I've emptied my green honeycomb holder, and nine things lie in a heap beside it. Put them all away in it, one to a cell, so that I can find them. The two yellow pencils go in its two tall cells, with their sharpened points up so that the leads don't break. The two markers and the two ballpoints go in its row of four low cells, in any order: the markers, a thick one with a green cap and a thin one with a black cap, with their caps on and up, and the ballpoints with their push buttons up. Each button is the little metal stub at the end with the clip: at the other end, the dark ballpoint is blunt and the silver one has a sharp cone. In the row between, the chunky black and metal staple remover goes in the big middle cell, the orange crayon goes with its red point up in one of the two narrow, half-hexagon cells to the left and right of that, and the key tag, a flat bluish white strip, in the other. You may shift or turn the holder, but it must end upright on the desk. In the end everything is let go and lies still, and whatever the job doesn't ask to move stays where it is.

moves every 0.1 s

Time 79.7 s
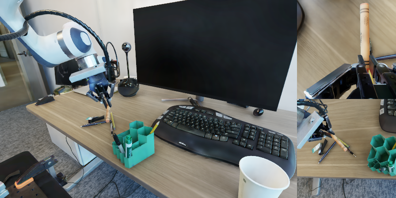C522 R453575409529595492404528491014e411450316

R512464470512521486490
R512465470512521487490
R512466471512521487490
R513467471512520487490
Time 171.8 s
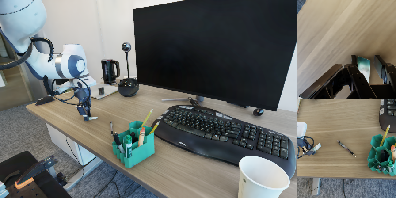C522 R419598426500600500491500600034e413468326

R499503499500500500466
R499501497500500500469
R499501497500500500479
R499501497500500500480
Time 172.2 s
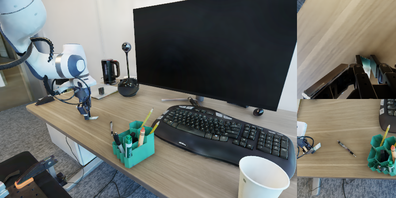C522 R419597426500600500491500600021e413468326

R499501497500500500480
R499501497
R499501497
R499501497
R499501497
R499501497
R499501497
R499501497
R499501497
R499501497
R499501497
R499501497
R499501497
R499494497
R499488496
R501479495499499500490
R502469493497497501490
R506462488493492501490
R510456482489489502490
R513456476485485503490
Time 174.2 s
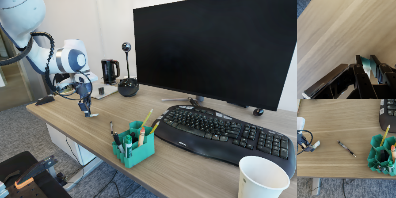C522 R421592425500600495483505598021e414467325

R515458474483482504490
R517462472482480504490
R517464473481479504490
R518466474481479504490
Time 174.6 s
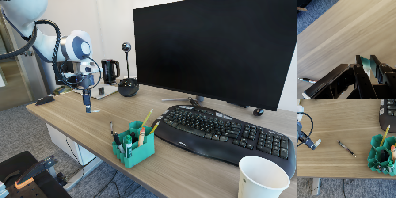C522 R426584417500598478464521591021e415467325

R519468476481479504490
R521471478481479503490
R524472479482478502490
R525473479482478502490
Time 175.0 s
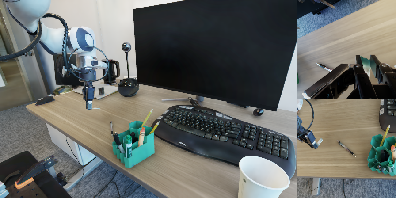C522 R430577410502592461444533576021e415471326

R525472480482478501490
R524471480481478501490
R525471480481478501490
R526473479481478500490
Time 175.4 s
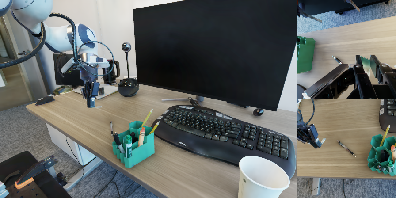C522 R435572405508585448429541557021e414476329

R529475479482479500490
R530476478482479500490
R531476477482479500490
R532476476482478500490
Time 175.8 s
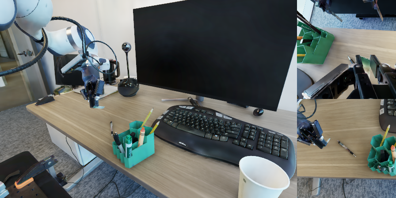C522 R442569398519575436416547529021e412482331

R531475475481478499490
R531473474481478499490
R530473472481478499490
R530472471481478499490
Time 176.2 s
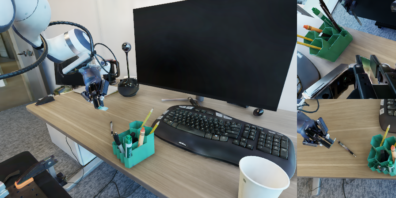C522 R449567392533564431412547502021e411483331

R531470468480478499490
R531466467480478499490
R530463466480478500490
R529463466481478500490
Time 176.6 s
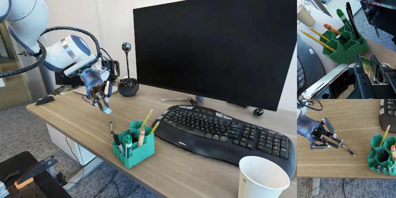C522 R456565386546552428413542475020e410479330

R529464467482477500490
R530467467483476500490
R530469467483476500490
R530473466483475501490
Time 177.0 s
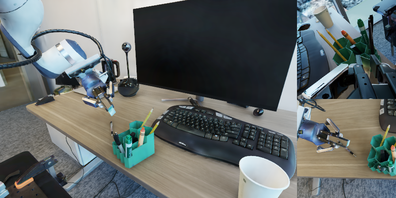C522 R464562379560540431420533450020e410471328

R529476466483475501490
R528480466483476502490
R526481468485477502490
R522482473489482501490
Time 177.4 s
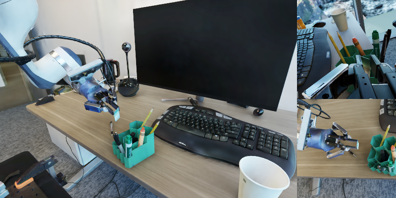C522 R470562372573531439432521430020e410464325

R518484478491484501490
R515485482492486501490
R513487485493487501490
R512487487495488501490
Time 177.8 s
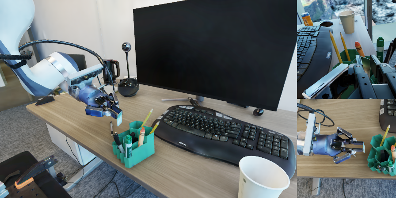C522 R473563368579526445440512421020e410461323

R511488490496490500490
R509489492497491500490
R508490494498492500490
R508490496498493500490
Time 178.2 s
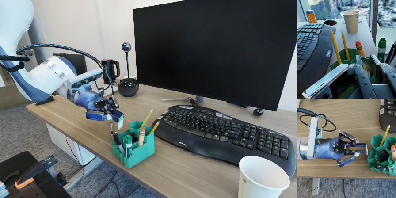C522 R474565367582525448445508417020e410460322

R507487497499494500490
R507485498500495499490
R506484498501496499490
R506484498501496499490
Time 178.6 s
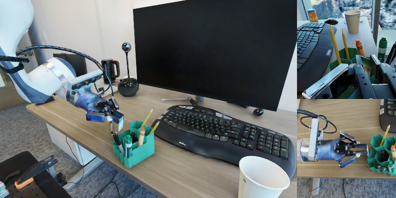C522 R475566366583524449447506416020e410460322

R506484499502497499490
R506483499502497499490
R505485498502497500490
R503488497
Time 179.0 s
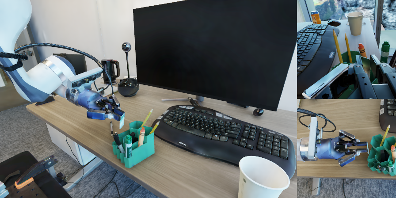C522 R476564367584524451448507415020e410458321

R501493497
R500497498
hold
R499503501
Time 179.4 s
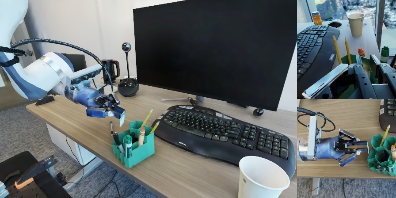C522 R476561365585525453450508414020e410455319

R499503501
R499503502
R499503502
R500502502
R501502501
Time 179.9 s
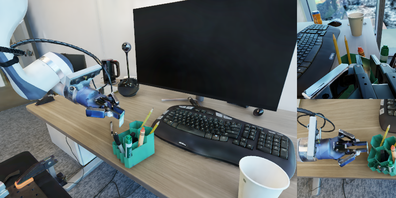C522 R476561366585525453450507414020e410455319

R501502501
R501502501
R500502502
R500502502
R500502502
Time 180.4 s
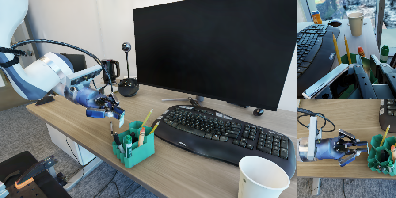C522 R476562365584525453450508414020e410455319

hold
hold
hold
hold
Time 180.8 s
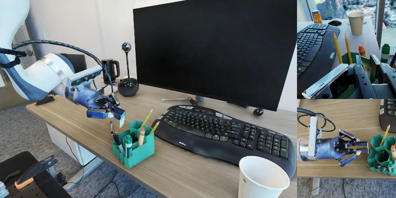C522 R476563366584525453450508414020e410456320

R500498499
R500498499
R500498499
R500500499
R501502500
R501505500
R501508500
R501510501
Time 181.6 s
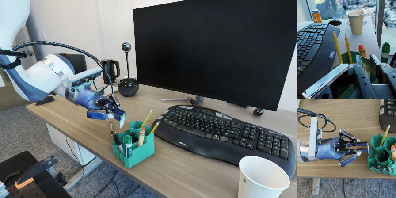C522 R476564366584525453449508414020e410456320

R502512501
R502512502
R502512502
R503512503
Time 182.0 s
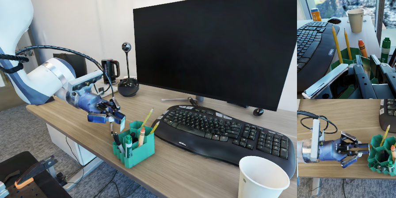C522 R476567366584525452449508414020e411459322

R503512503
R503512503
R503512502
R503513502
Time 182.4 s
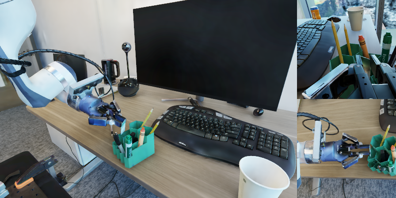C522 R476570366584525452449508414020e411461323

R503514502
R502515503
R502516503
R502516503
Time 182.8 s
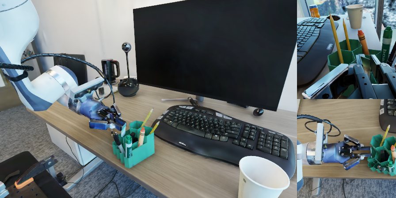C522 R476574366584524452449507414020e411464324

R502515504
R502513504
R502512504
R502511504
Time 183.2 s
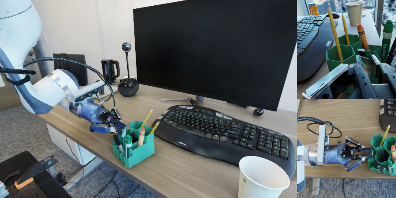C522 R476577366584524451448507415020e412467326

R500509503
R499506501
R499504501
R500503502
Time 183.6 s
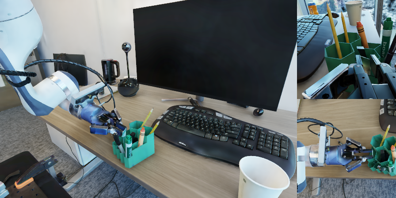C522 R476578366584524451448507415020e412468326

R500502502501499500514
R500502502501499500507
R500502502501499500507
R500502502
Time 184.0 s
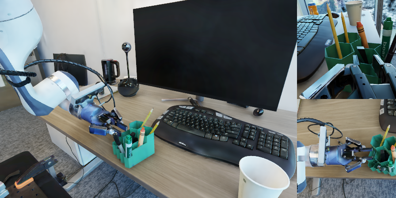C522 R476578366584524451448508415028e411468326

R500502502
R499502501
hold
hold
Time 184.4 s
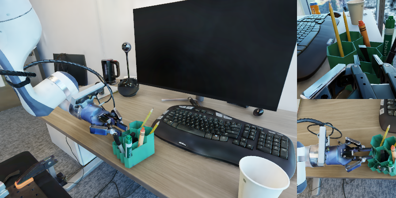C522 R476579367585524453450508414027e411468326

R499501498
R499500498
R499500498
R499500498
R499500498
R499500498
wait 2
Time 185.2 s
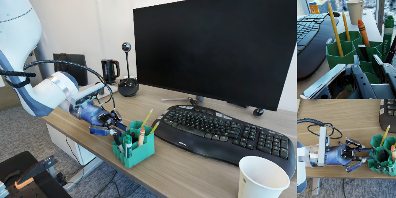C522 R476579367584524452449508414027e410468326

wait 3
R495497502
R491495505
R482490510
R475486515500500501500
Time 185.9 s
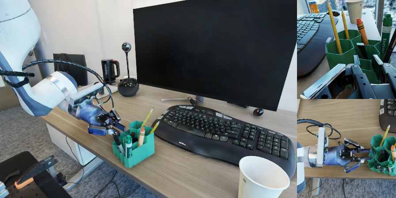C522 R474579367584525452449508414027e409467326

R473480519503502503500
R474474520505505505500
R481471519508508508500
R487470519511510511500
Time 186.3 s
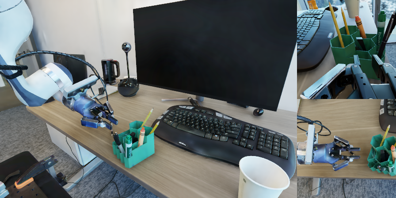C522 R466575373581533451445513418027e407465325

R490476520513512514500
R492485523514512516500
R493495526516512517500
R493501528516512518500
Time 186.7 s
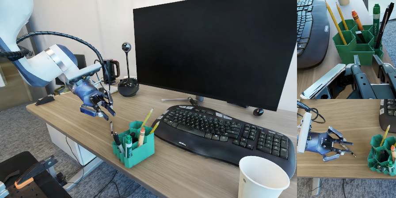C522 R463571380568552448433517428027e411460322

R492506530516512518500
R491507531516512517500
R490507532517512517493
R490508532517512517493
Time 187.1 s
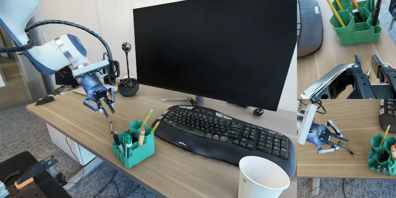C522 R460573388551571452421517441023e416459321

R490511531517512517495
R491514529517512516500
R492518527517512516500
R492521526517513516500
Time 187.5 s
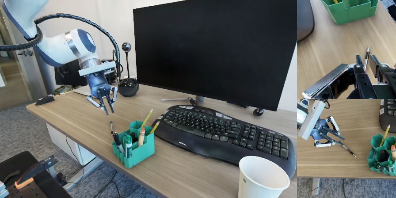C522 R458577396533586461412513454020e421460319

R492525524517513516500
R492527522516513515500
R494522515511509511500
R494522509508507509500
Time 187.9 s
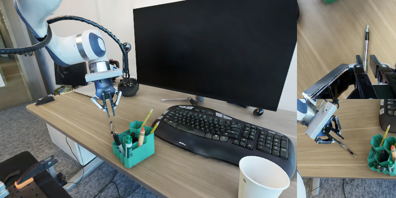C522 R457583402517595473406507467020e427461317

R493521505507505507500
R493521503506504507500
R494519501505504506500
R495514500504503505500
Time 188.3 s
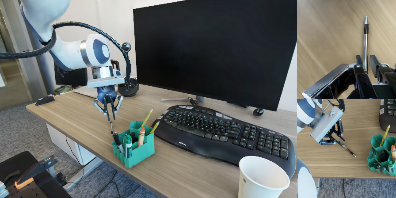C522 R456588404510597479404504472020e430463317

R496512500503502504500
R495511499502501504500
R495511499502501504500
R495512499503502504500
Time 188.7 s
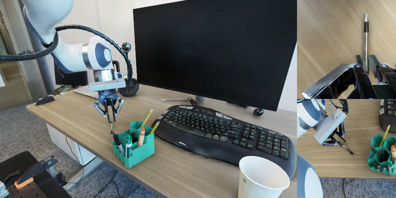C522 R456591404507598481403502474020e432463316

R496511499502501503500
R496509498501501503500
R496506498
R495504499
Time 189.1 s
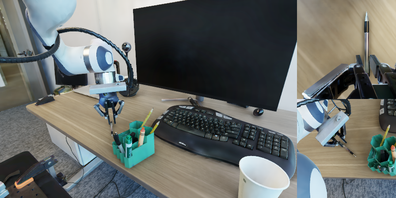C522 R456593404505598483403501475020e433464316

R495503499
R496502499
R497502499
R499502499
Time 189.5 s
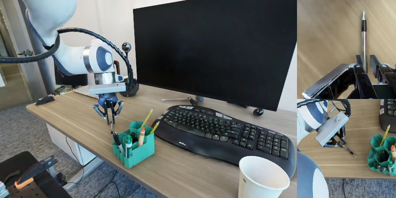C522 R455593404504598483403499475020e433464316

hold
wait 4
R502500497
R503501493
R504501490
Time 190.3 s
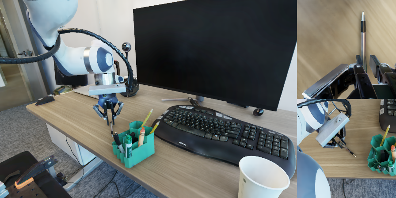C522 R454594404503598483403499476020e434465316

R505501488
R504500491
R503498494
R502496496501498498500
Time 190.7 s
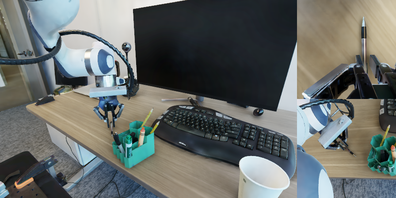C522 R455595401502598482403498476020e435465315

R502497497501498498500
R502498498501498498500
R502499497
R502499497
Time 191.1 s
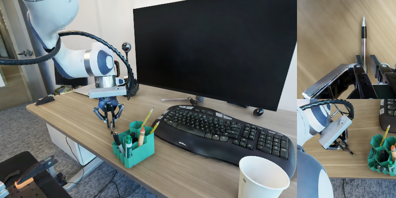C522 R455596401503598483403499475020e435465315

R503500498
R503500498
R503501498
R503502498
R503502499
R504502499
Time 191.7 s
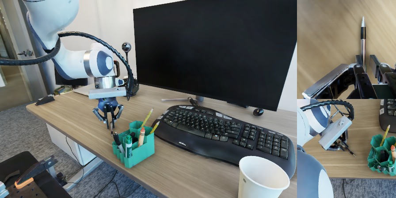C522 R455597401503598483403498475020e435465315

R504502499
R504502499
R504502499
R503501499
R502501500
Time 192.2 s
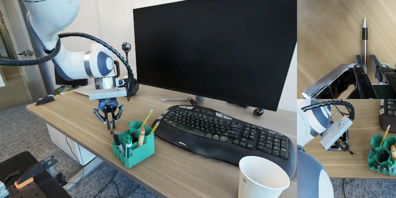C522 R455597401504598483403499474020e435465315

hold
hold
hold
R500500500500500499480
R500500500500500499480
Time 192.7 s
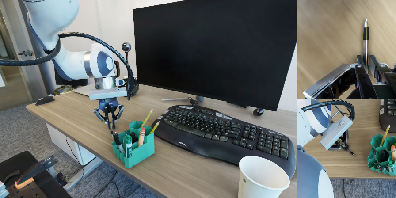C522 R456597401504598483403500474012e435464315

R500500499500500500484
R498500499500500500493
R498500499500500500493
R498500499500500500493
R498500499
R498500499
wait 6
R500494499
R500488499
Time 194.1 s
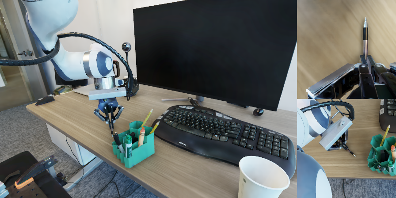C522 R455597401505598483403500474007e434464315

R501478499500502499493
R502469499501504498493
R502465497502508495493
R502465494503512492493
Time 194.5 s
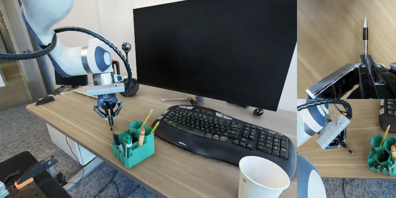C522 R456591401507599485402504479007e433460313

R503469490504516488493
R504474489505518485493
R505477487506520484493
R505478487506520483493
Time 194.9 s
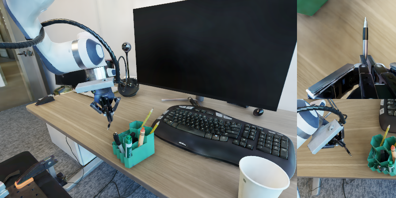C522 R456586398517598487402517498007e427453311

R506477487507521483493
R506476488507521483493
R506476488507521483493
R506476489507520483493
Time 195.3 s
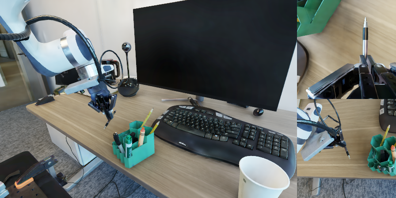C522 R458582395529595488407531518007e421447310

R506477490507520483493
R506478490507521483493
R506478489506521483493
R506477488505521483493
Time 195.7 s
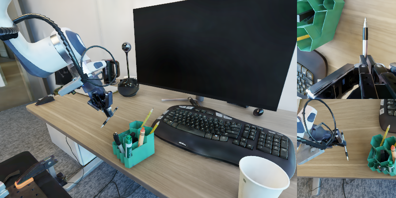C522 R459577391543589487421544543007e414444309

R507476488505521482493
R507476488505521482493
R507476488505521482493
R507477487505522482493
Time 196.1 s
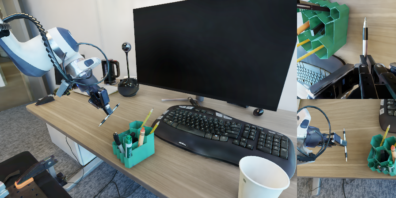C522 R460573388553583483438551559007e409442309

R507477487504522482493
R507478487504521482493
R508478488504521482493
R508478490505521481493
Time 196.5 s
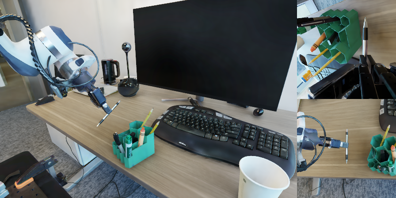C522 R461568382562574474465556575007e405442310

R509478491505521481493
R508480493505521481493
R508481494504521482493
R508484494504521482493
